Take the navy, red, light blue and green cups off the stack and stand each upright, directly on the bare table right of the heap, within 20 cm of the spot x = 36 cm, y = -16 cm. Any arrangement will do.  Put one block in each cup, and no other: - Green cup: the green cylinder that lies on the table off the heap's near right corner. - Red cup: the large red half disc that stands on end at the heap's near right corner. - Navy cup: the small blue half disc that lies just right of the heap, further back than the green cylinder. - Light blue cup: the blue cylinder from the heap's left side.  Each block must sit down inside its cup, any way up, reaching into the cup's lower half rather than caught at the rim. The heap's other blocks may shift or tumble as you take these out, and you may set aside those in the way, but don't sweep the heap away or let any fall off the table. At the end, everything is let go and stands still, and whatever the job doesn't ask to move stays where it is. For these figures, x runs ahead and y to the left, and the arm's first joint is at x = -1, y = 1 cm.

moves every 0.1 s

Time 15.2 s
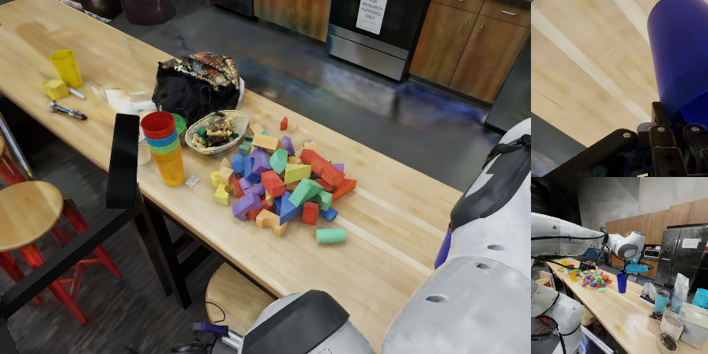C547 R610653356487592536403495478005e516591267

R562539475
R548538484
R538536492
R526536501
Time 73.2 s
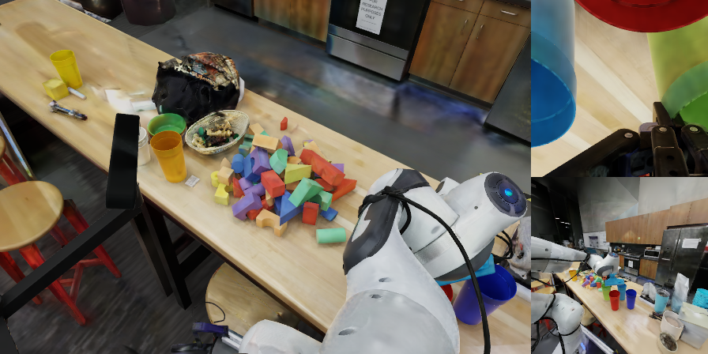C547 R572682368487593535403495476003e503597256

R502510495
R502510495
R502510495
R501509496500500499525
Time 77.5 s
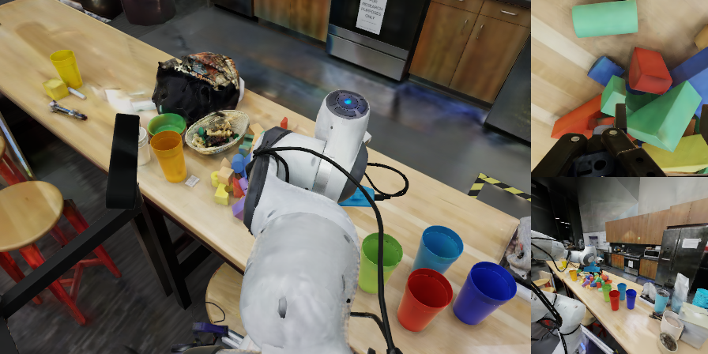C547 R531674400500597526400499506055e502592267

R491520527486517501500
R494517523488513501500
R495514519490509502500
R498510514493505502500
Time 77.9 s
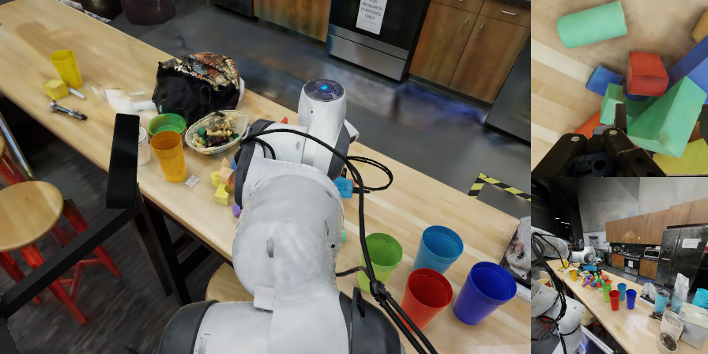C547 R528678404504598518402501520055e502589277

R500507510494502502500
R501506507495501502500
R501505506496500502500
R500505506496499501500
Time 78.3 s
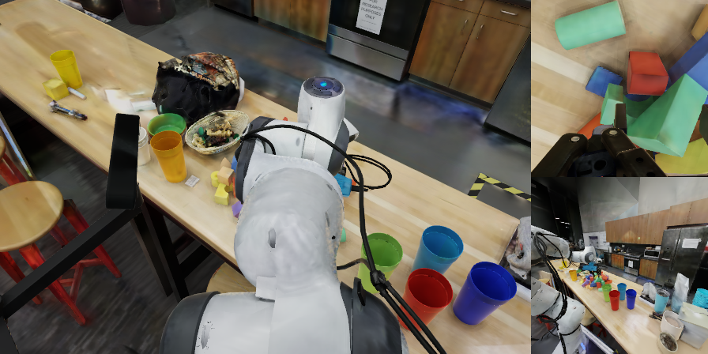C547 R528678405504599516402500522055e502589279

R500506506496499501500
R500505507497499501500
R500505506
R500503504
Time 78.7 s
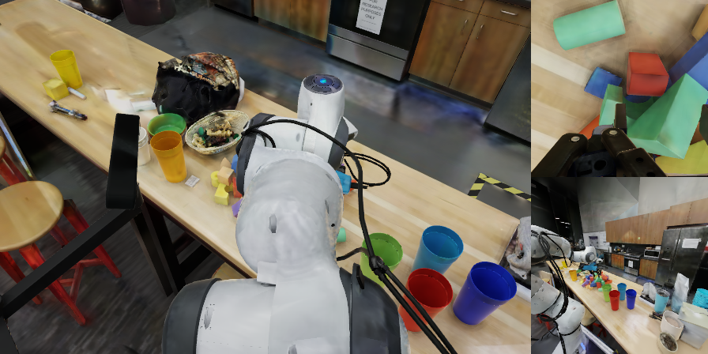C547 R528679406504599514402500522055e503588282

hold
hold
R499498498
R500498497
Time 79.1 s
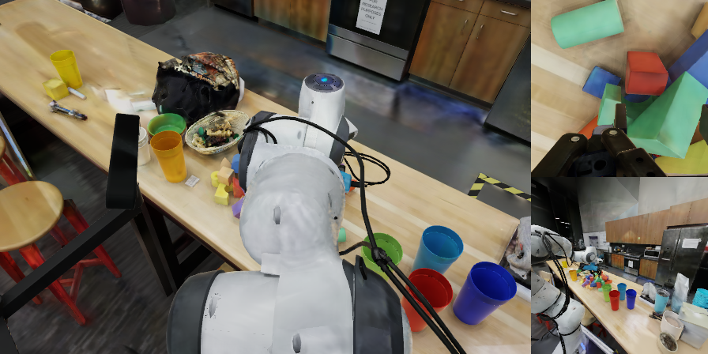C547 R528680407503599513402500522055e503588283

R500498497
R500498497
R500498497
R500498497
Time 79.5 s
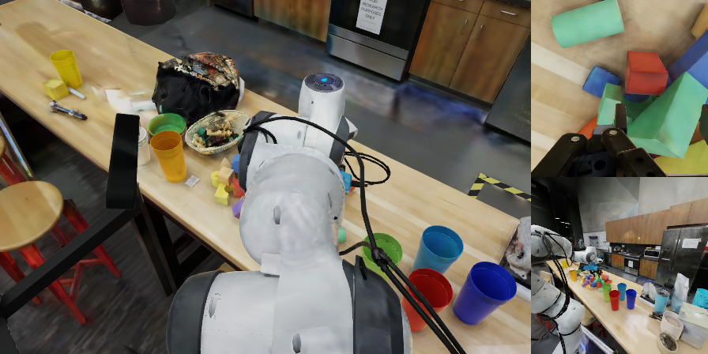C547 R528680407503599513402500521055e503588283

R500499497
R500499497
R500500497
R500501498
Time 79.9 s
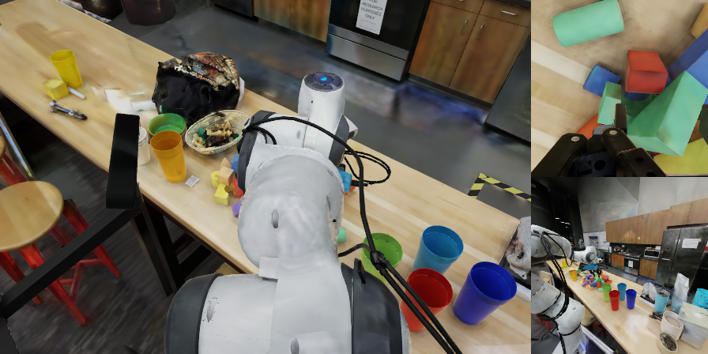C547 R528679407503599513402500521055e503588283

R500502498
R500502499
hold
hold
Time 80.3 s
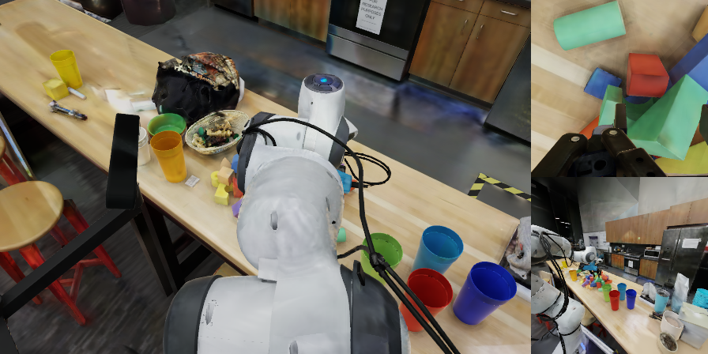C547 R528679406503599513402501521055e503588282

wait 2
R499502499503499500500
R499504497506498500500
R499507494510497499500
R498508491513497499500
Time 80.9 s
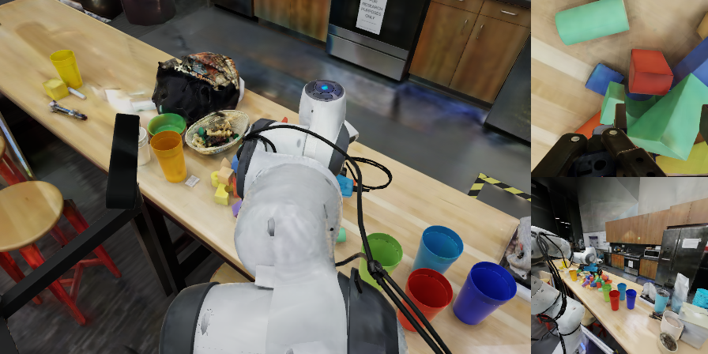C547 R529681406504598518402501519055e502589279

R496509488515496499500
R494508487516496498500
R494508487517495498500
R494507488516495498500
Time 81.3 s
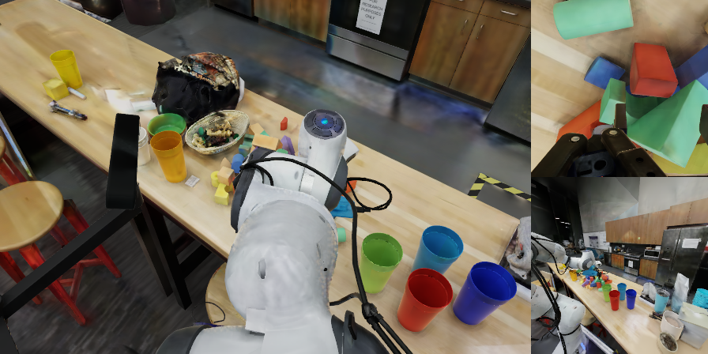C547 R529683404506595532401501515055e500591271

R495506490514496499500
R495505493513496500500
R495510497509498501500
R495516500505498501500
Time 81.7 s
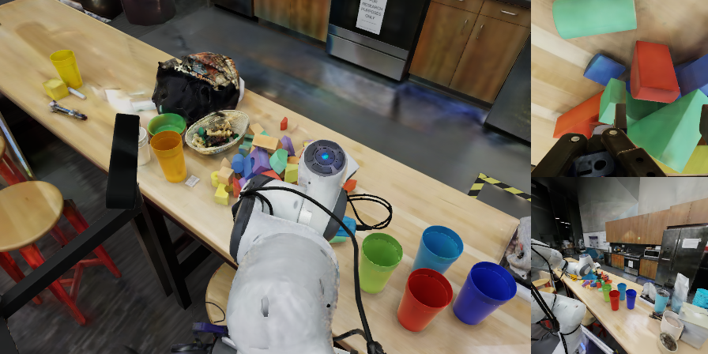C547 R529687401506589544401501512055e501594264

R495519504503499501500
R496520509
R495521513
R495521516
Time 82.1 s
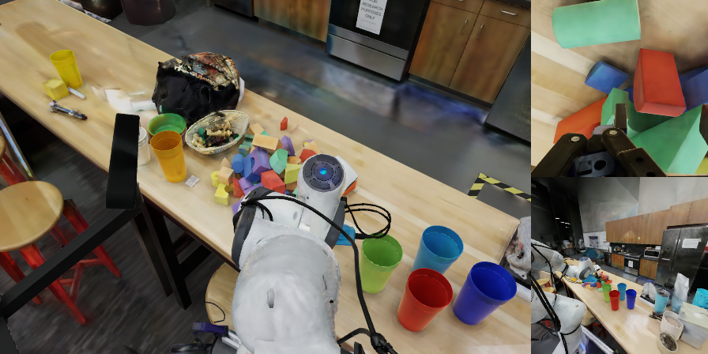C547 R530691401507588547401502512055e502593265

R494518515499499503500
R494517515499499503500
R494514515499499503500
R493512515499500503500
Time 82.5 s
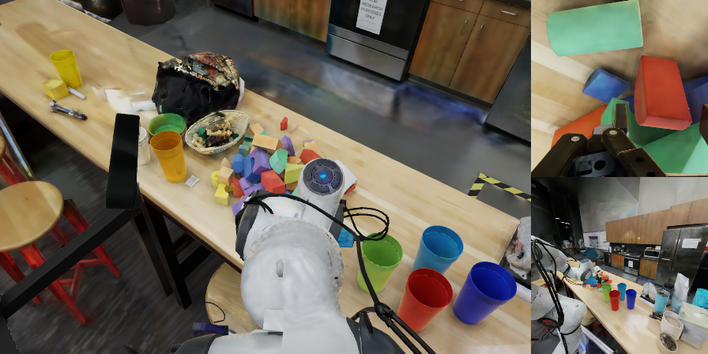C547 R530695402507588546401502511055e504591270

R493510515499500503500
R493509515
R493509515
R493510516
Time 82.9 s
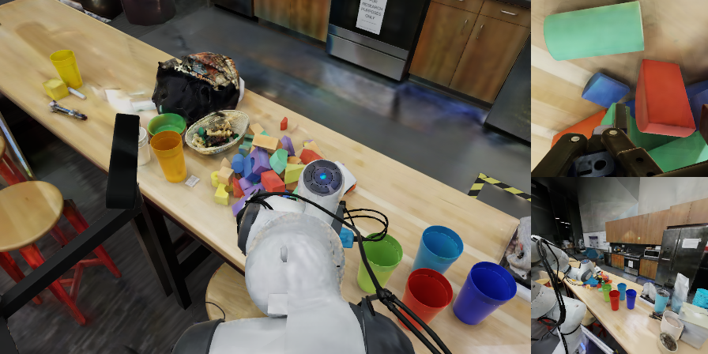C547 R531697403507589546401502512055e505590273

R493508515
R492506514
R492504513
R492503512
